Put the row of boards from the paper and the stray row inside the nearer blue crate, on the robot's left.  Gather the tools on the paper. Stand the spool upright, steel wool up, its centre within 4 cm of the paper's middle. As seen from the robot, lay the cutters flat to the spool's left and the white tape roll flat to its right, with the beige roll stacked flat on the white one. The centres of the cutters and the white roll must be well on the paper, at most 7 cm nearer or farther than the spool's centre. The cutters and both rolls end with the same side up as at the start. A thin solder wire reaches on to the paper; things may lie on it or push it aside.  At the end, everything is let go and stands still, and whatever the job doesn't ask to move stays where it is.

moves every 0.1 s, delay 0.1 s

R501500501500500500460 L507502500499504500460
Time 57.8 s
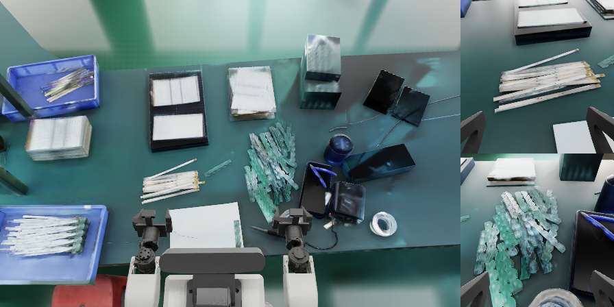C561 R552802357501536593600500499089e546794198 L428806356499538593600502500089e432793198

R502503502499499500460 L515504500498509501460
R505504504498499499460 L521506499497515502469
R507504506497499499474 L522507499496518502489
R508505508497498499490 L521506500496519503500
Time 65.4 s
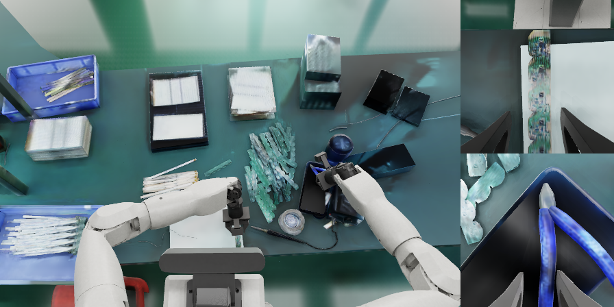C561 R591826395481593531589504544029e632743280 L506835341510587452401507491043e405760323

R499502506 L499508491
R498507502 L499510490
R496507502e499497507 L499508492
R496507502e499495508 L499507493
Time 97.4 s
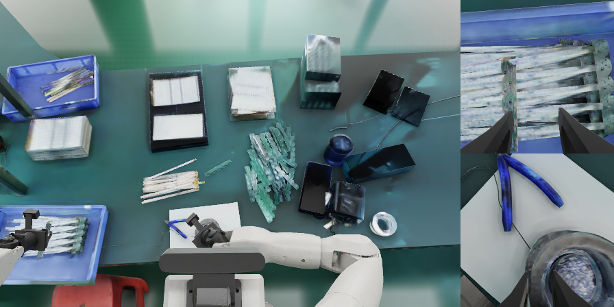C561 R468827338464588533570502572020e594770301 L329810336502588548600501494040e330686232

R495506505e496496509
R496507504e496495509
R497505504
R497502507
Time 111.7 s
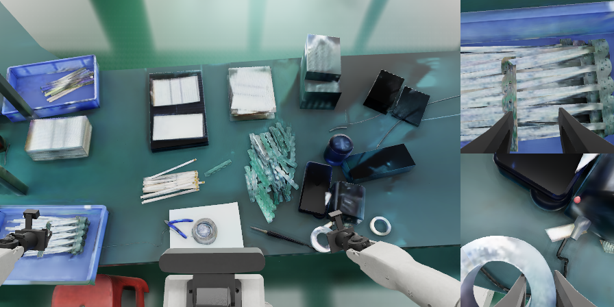C561 R589823337484588546594500533024e649708245 L329810336502588548600501494040e330686232

R458500505501494501490
R457500506501494502490
R457500506501494502490
R458499506501495501490
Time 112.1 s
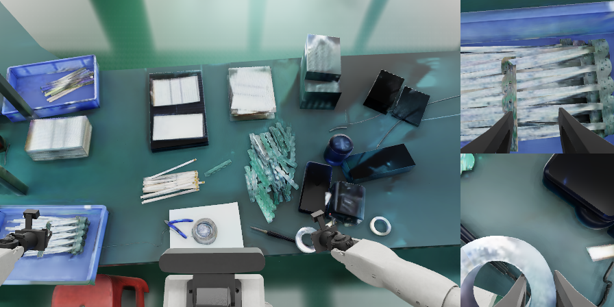C561 R574824338480588544591500541024e648715250 L329810336502588548600501494040e330686232

R457499506500495501490
R456499506501495502490e491532511
R457499506501495502490e490533509
R455502503501496501490e488536510
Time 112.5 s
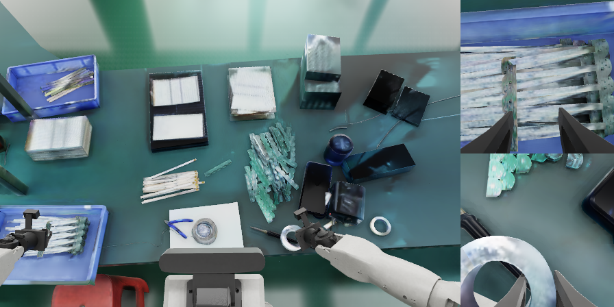C561 R562823342478587544589499546024e646724255 L329810336502588548600501494040e330686232

R450511493498496501490e486540512
R446509493498495504490
R453503500500497503490
R460500505
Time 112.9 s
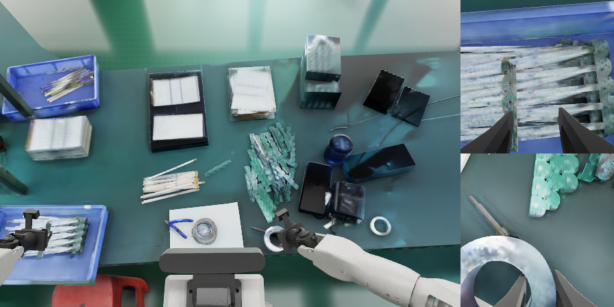C561 R546826340475587542586500550024e641737259 L329810336502588548600501494040e330686232

R459499506
R455500504
R456500504
R457500504
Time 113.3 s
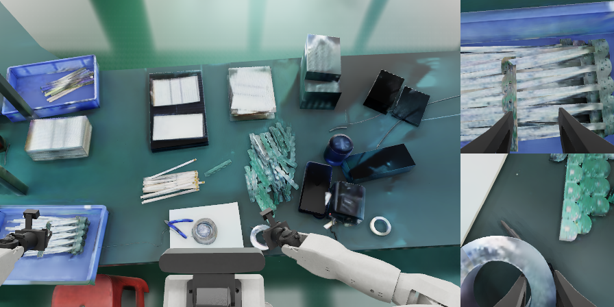C561 R532827342476587543586499551024e634748265 L329810336502588548600501494040e330686232

R457501504
R457503503
R459504502
R472501502
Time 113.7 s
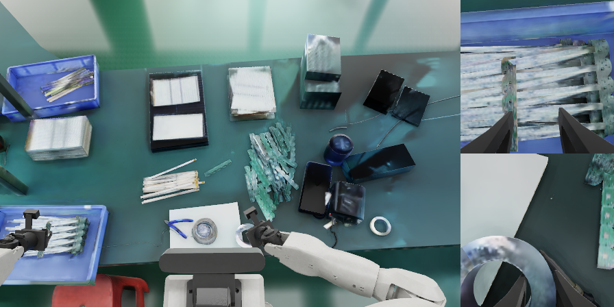C561 R518828343476587543586499551024e626759270 L329810336502588548600501494040e330686232

R479504502
R483508503
R483510503
R481506500
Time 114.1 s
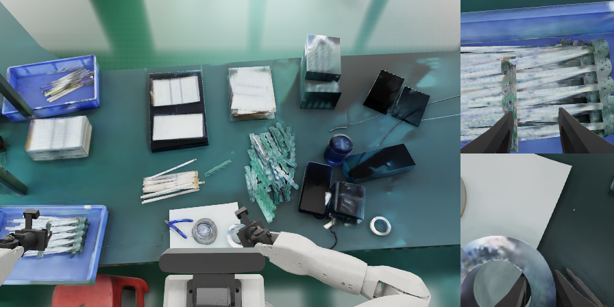C561 R511831344476587543586499550024e620765273 L329810336502588548600501494040e330686232

R487505501
R493506501
R496508501
R496507501
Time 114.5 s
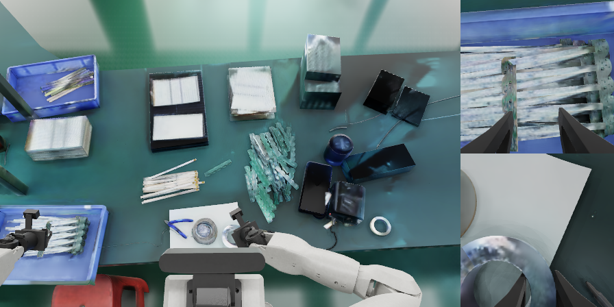C561 R507833344475587543586499551024e616768274 L329810336502588548600501494040e330686232

R495505501
R495504501
R496504500
R497502500500501501516
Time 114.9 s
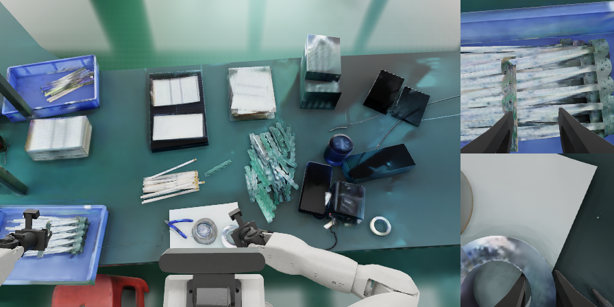C561 R506836344475587543586499551024e615769274 L329810336502588548600501494040e330686232

R497500501500501501516
R497500500500501501515
R498500500
R498500500e501498504
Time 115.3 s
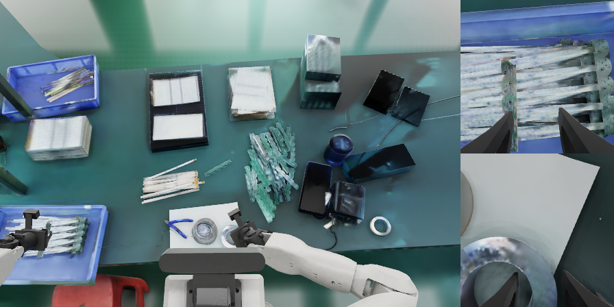C561 R506836344475587543586499551038e615769275 L329810336502588548600501494040e330686232

Re501497504
hold
R501498503
hold
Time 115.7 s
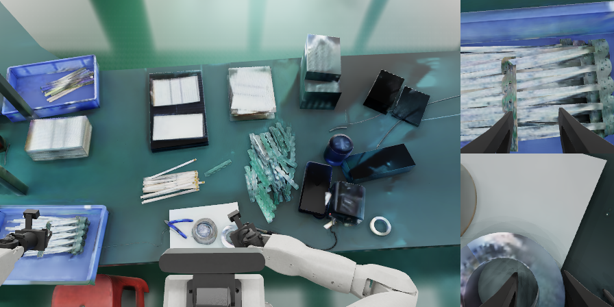C561 R505837343475587543586500551038e615769275 L329810336502588548600501494040e330686232

hold
hold
hold
hold
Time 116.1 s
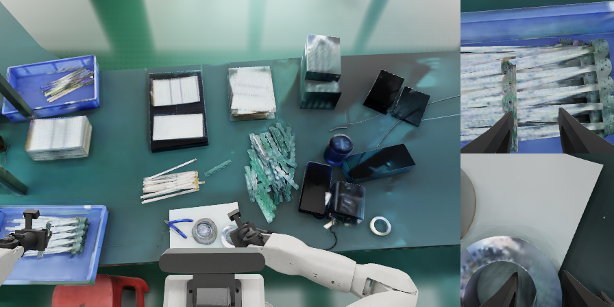C561 R505836344475587543586500551038e615769275 L329810336502588548600501494040e330686232

hold
R499492499 L508500504500501500500
R500484500 L516501507
R505473500 L527501513501503499500
R512467502 L536503516501505499500
R524472502501501500500 L540504518500505499500
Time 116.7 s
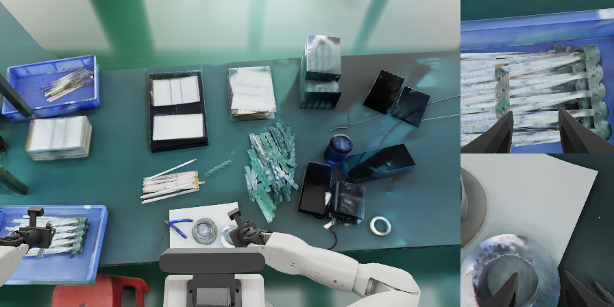C561 R506828343474587542586501550038e618766275 L335810339503588548600502492040e330688233

R533481501500502499500 L540504518500505499500
R539491499500503499500 L539503518501506499500
R540496499500503499500 L539503517501506499500
R540498499500503499500 L538503517501506499500
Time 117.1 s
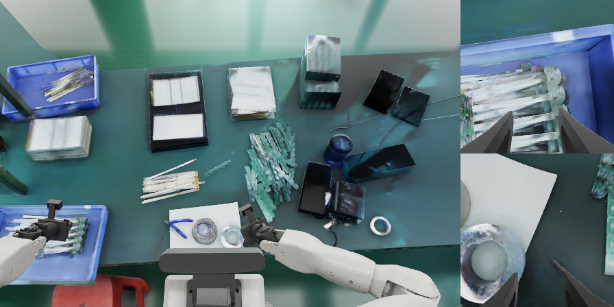C561 R519823344475587543588501548038e626757271 L349811346506587548599501485040e329694237

R540499499500503499500 L539503518501507499500
R540499499500503499500 L539503518501507500500
R540500499500504499500 L538502517501506500500
R540499499501504499500 L539502517501507499500
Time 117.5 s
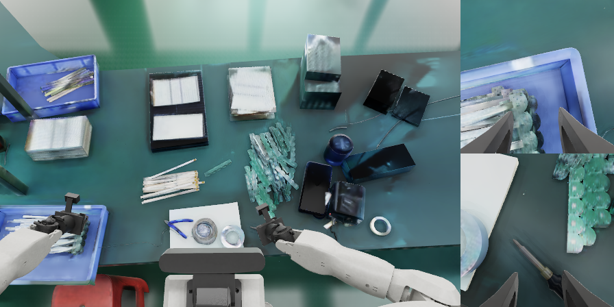C561 R531822344477587544590501544038e634748267 L360811352509587549598502478040e329700241

R540500498500504499500 L539502518501508499500
R540500498500503499500 L538502518501507499500
R540499499500504499500 L539503517501507499500
R541499499500504499500 L540504517501508499500
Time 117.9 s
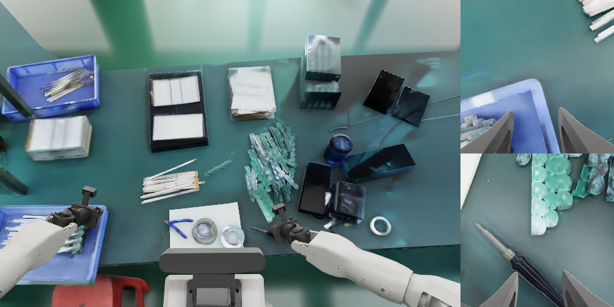C561 R546822344479587545592501540038e641737260 L375812359515586549595502468040e330708248

R541500499500504499500 L538503517501508500500
R542500499500505499500 L539503518501508499500
R542500499500505499500 L538504518501508499500
R540500499500504499500 L538505518501508499500
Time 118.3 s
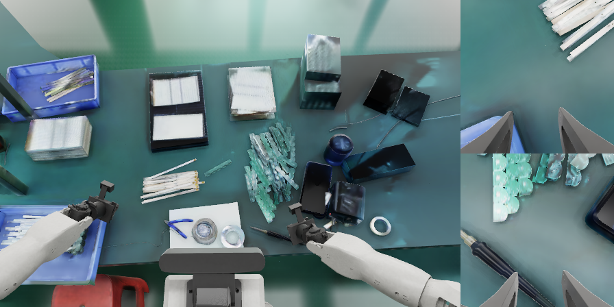C561 R561822344481586547594502535038e645727255 L389813365520585548591502458040e332716255

R540500499500504498500 L536506518501508500500
R540499499500505499500 L536506518501508500500e511531518
R539499499500505499500 L537506518501507499500e512531518
R541500499500505499500 L538511516501508499500e513532519
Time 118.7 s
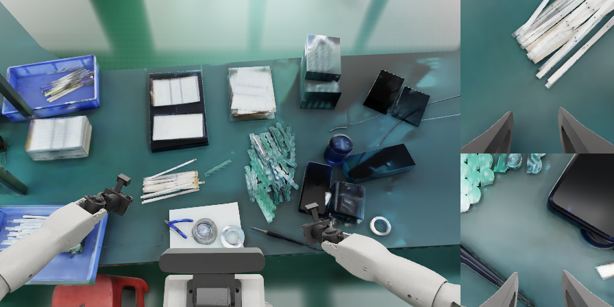C561 R575822344485587548596501529038e647718251 L401811375524584549586504450040e335726262

R541500499500505499500 L541519509499508499500
R540500498500505499500 L539514511499508499500
R540499498500504499500 L537508516500508499500
R540499498500504499500 L536505520502507500500
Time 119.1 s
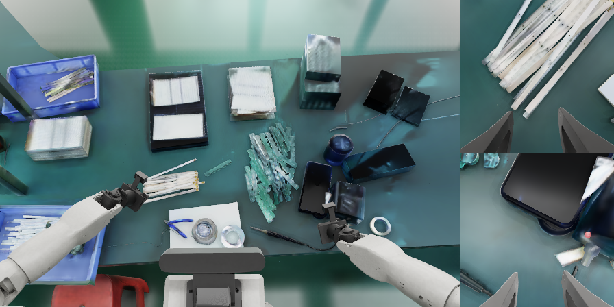C561 R589821345487586549597501523038e649710247 L415818377530585544580502440040e340736270

R540500497499505499500 L536504520502507500500
R540501497499505499500 L538505517501508499500
R540500498500504499500 L537507517500508499500
R540500498500504499500 L536506518501507500500
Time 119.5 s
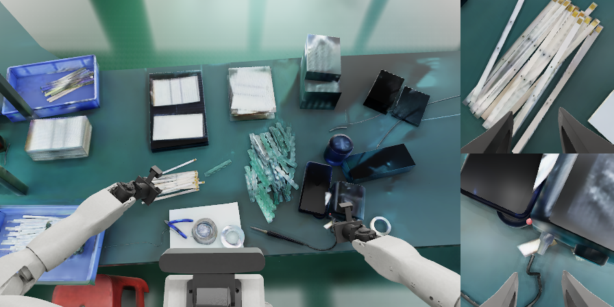C561 R604821345490586550598501518038e650704245 L428820384535584542574504432040e346743278

R540500498500504499500 L537505519502506500500
R540501498500504499500 L538505518501507499500
R539501497499504499500e500485500 L537506516501507499500
R539502497499504500500e500486501 L536505518501506500500
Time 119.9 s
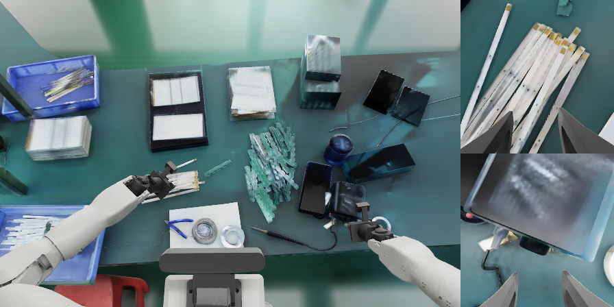C561 R619821345494586550599500512038e650700243 L441823391539583540567504426040e354749287

R541504496499504500500e500488501 L537505519501506500500
R545507492498505500500 L538505518501506500500
R548509491498505498500 L538505518501506499500
R539507495499503499500 L538505517501506499500
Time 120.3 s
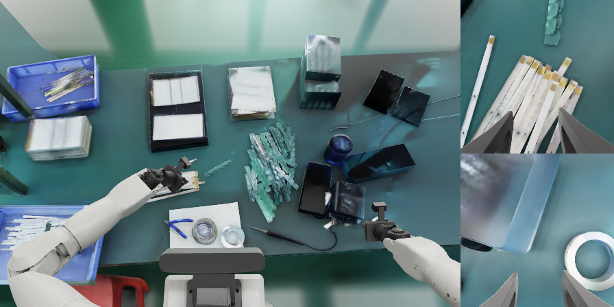C561 R634822344496587550600501506038e650697243 L454825397542583538561505421040e363753296

R536505499500503500500 L536505518501505500500
R534505499 L536503517501505499500
R531506498500502499500 L533502515501504499500
R525506497 L527502513501503500500
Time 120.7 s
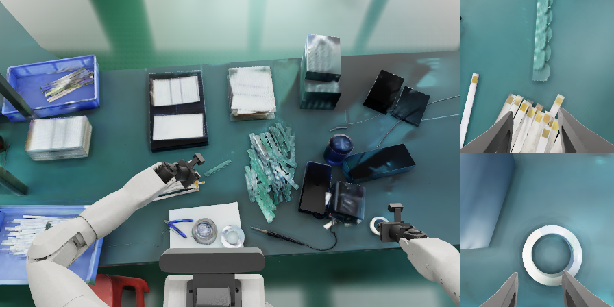C561 R648823344498586550600501503038e650696243 L466827404544582536557506418040e372755304

R518505498500501500500 L522503510501503500500
R514505499 L518503508
R509504499 L511502505
R507504498 L510501504
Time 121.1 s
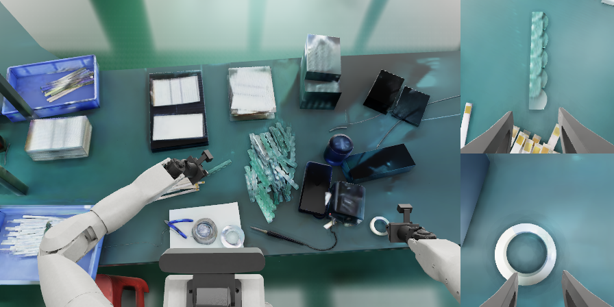C561 R654824344498586550600501502038e650697243 L471828406545582535555506417040e377756308

R506504498499501500500 L509502503e505496508
R506504498 L509502504501502500500e506495509
R507503498 L511498505
R507503498 L510497507
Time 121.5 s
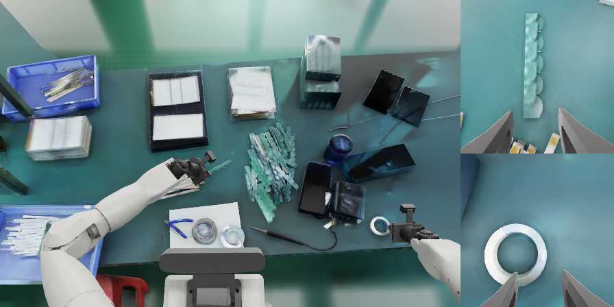C561 R656825345499586551600501501038e650698243 L474830407545582534553506416040e379756311

R507504498 L509499506
R504504498 L508501503
R500503498 L505501501
R498503497 L503500501
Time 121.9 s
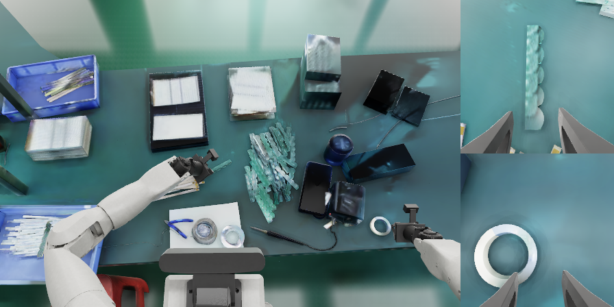C561 R659825345499586551600501500038e650698243 L476829408546582535553506416040e381756312

R499502497
R499502497
R499502498
R499502498
hold
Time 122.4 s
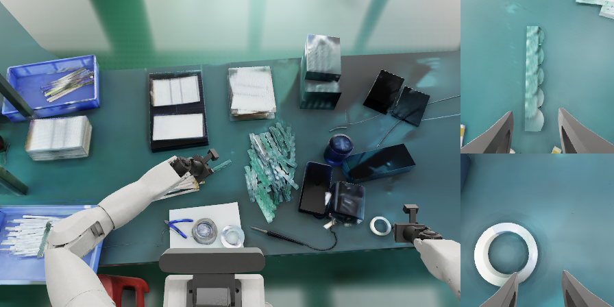C561 R659825344499586550600501500038e650698243 L477829408546582535553506416040e381756312

hold
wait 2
R498508503 L504505504
R497516506 L510511508
R495521509 L514515510
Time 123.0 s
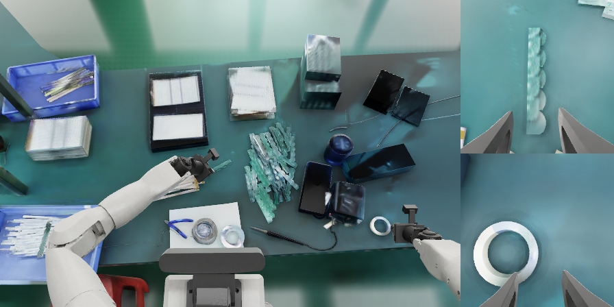C561 R658828345499587550600500501038e650701244 L477831411545582536554507416040e383757313

R495520509 L517515507
R497512507 L512510504
R499509508501501500500 L509509504
R499509508 L508509505
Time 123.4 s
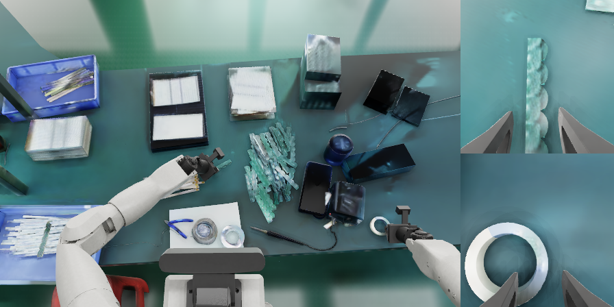C561 R656835346498587549600502501038e649708246 L482835413546581536553507416040e389759315

R501508508 L505510505
R499509507 L508508502
R499509507 L509507502
R500508505 L506507502
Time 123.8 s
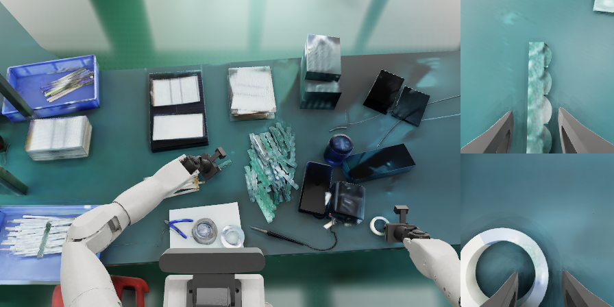C561 R657838348499587550600501500039e649712247 L484838415545582536554507416040e392760317

R500505503 L505507502
R500501500 L505506501
R503504503e499505501 L505507501
R503504504 L505507499
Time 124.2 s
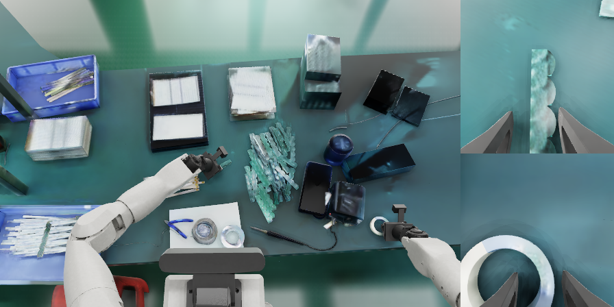C561 R656839349498587550600502501039e649713247 L485839417546581536554507416040e395760318

R503505503 L505509498
R502504503 L503509497
R501502502 L504513495e506504500
R501501501 L504511497
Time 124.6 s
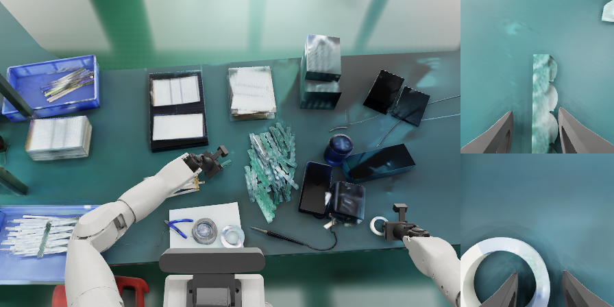C561 R656839350497587549600502501039e649714247 L486839418546581536554507416040e396760318

R501500500 L503509495
R501498500 L503510494
R501498499501501499461 L501508492498500501476
R502499499501501499461 L500507492498500501476
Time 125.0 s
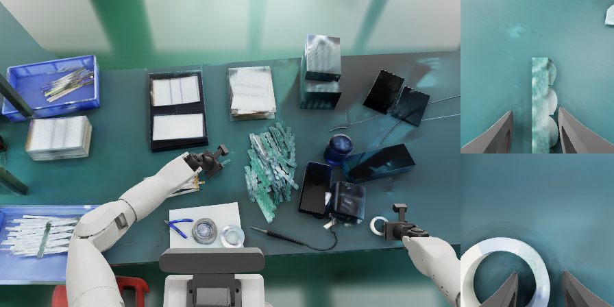C561 R656839350499587550600501501025e649714247 L487839419547581536553507416029e397760319

R502501499501500499475 L498505493499500501487
R502501498500500499485 L497505493499500501495
R502501497500501500486 L496506494499500501495
R503502498500501500486 L498507494499500501495
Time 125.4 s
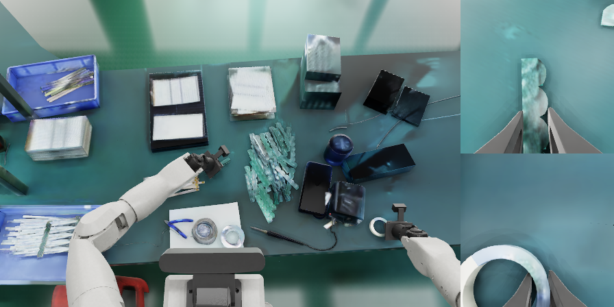C561 R655839350499586551600501501015e649714247 L487840418546581537554508416022e397761319

R503503498 L498507495498500500505
R503503498 L498508495
R500500500500500500490 L500500500500500500500
L500500500
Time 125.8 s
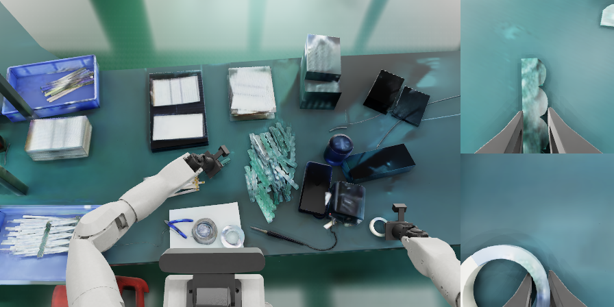C561 R655839350498586551600502500015e649714247 L487840418546581536553507416022e397761319

hold
hold
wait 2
L500501498
L500501499
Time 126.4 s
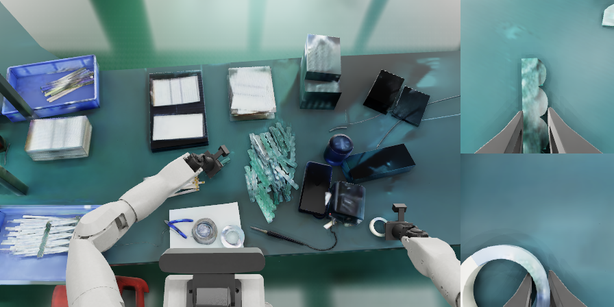C561 R655839350498586551600502500015e649713247 L487840419546581537554508416022e396760318

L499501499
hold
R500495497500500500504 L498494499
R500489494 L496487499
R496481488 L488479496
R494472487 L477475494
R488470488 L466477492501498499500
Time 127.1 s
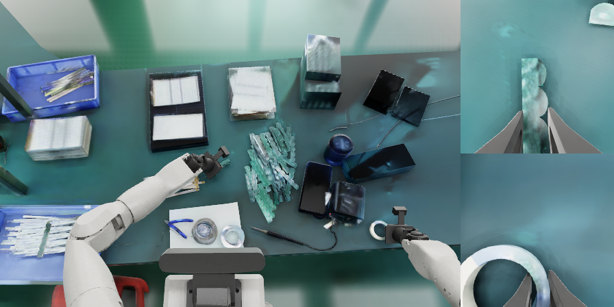C561 R654835345498587549600502500015e649707245 L485835415546582535553507415022e391759317

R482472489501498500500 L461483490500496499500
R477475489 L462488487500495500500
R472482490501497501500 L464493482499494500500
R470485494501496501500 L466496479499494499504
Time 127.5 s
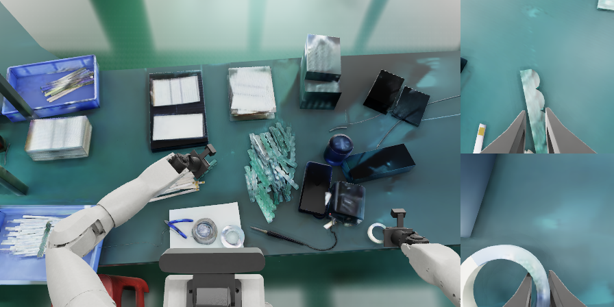C561 R647827340498587550600501502015e650697243 L472828413544581539557508418016e380756312

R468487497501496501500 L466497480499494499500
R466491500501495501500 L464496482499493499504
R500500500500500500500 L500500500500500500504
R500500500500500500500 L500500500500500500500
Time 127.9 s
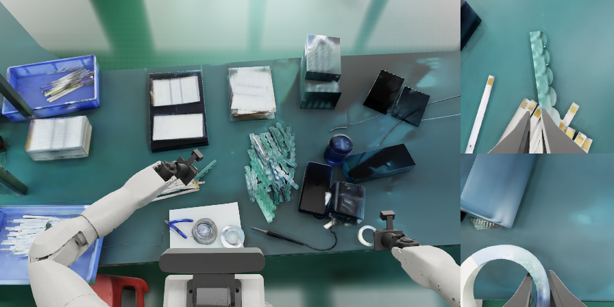C561 R635825338494587549600503508015e650693242 L459828406541581541564506423006e371755304

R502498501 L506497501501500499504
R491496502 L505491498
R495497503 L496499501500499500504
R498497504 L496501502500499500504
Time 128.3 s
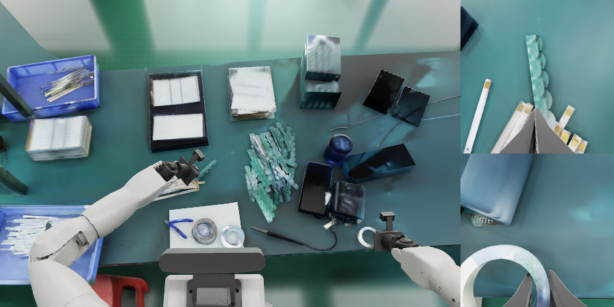C561 R637825337496587549600501506015e650693242 L462826406542581542563507423000e371755304

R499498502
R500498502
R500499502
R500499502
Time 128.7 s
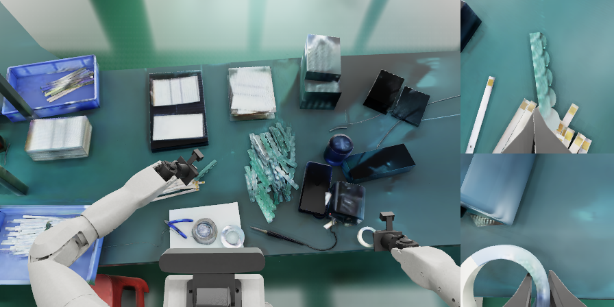C561 R636825337495587549600502507015e650693242 L462826406541581542563507423000e371755304

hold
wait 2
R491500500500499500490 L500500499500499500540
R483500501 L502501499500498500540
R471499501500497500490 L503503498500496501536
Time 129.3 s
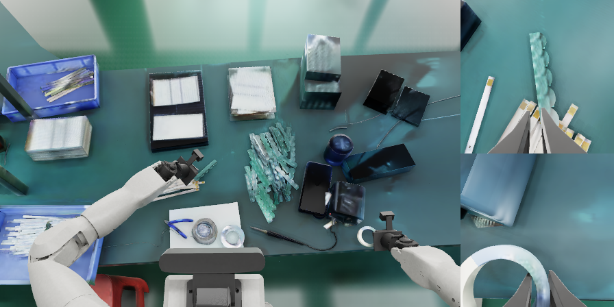C561 R635825337496587549600501507015e650694242 L462827406541581542564507424020e371756303

R463499502500496501490 L505503497500495501515
R459500502500496501490 L507503496499495501500
R459501501500496501490 L511503494499496500500e504503502
R459501501500495501490 L512503495500496500500e504502503
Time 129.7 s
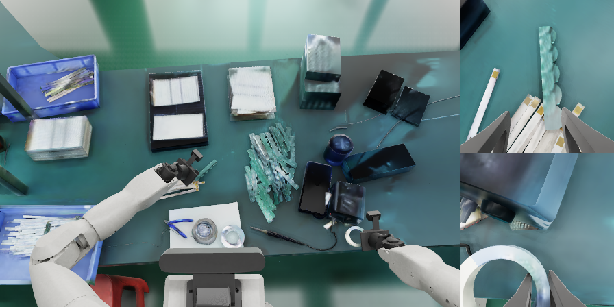C561 R623824338494587549599501511015e650696243 L461828406536582545570508429045e372758302

R461500502500494501490 L510501497500496500500
R461499503500494501490 L508497501501497500500
R460499503500494500490 L508497500
R460499503500494500490 L507500497500499500500
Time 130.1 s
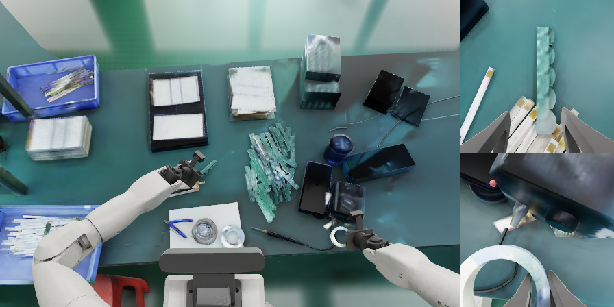C561 R606824338490587548598501520015e650701244 L463829406534581547574509433045e373759302

R459499502500494501490 L505501497
R460499502500494501490 L506501497e500493506
R461499503501494501490 L505499499e499490508
R460499503501493501490 L503494503
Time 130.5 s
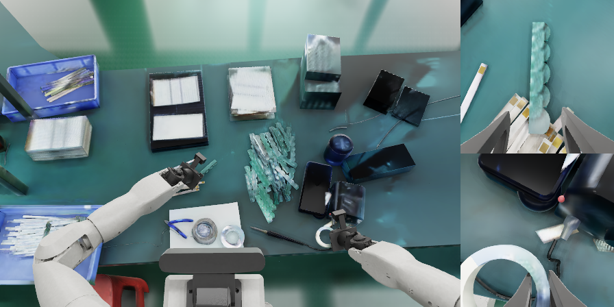C561 R593824339486587548596501527015e650706246 L464832403533583546574507433045e373759303

R459499502500493501490 L501490508
R460499502500494501490 L501493505
R459499503500494501490
R459499503500494501490 L501501498e498492505
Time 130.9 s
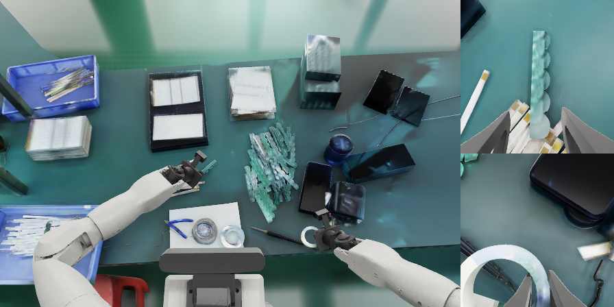C561 R577824339481587546593501536015e648715248 L465829405534582547574508434045e373757304

R459498504501494501490 Le498491506
R459498504501494501490 L500496502
R459498503501494501490 L499494505
R459498503500495501490
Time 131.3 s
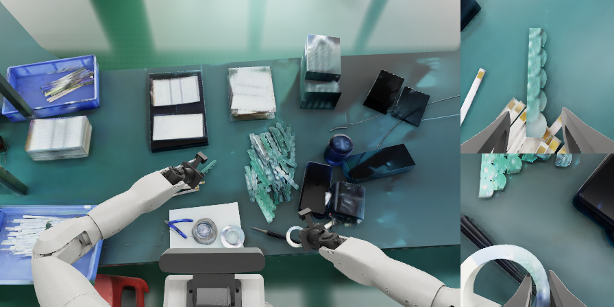C561 R563823340477586545590501544015e646725251 L465828406534581548574508434045e372755305

R459498503500495501490e488536504 L500504497
R458498503501495501490e486538504 L500503497
R458500501501496501490e485538505 Le498492505
R455506491497496502490 Le498492506
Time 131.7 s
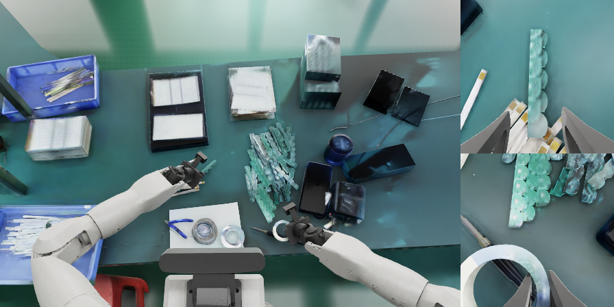C561 R551820345475585547588499548015e642736253 L465830404533582547574508433045e372755306

R456502496498498502490 L500497503
R460499501 L500496504
R457498502
R457497502 L500504497
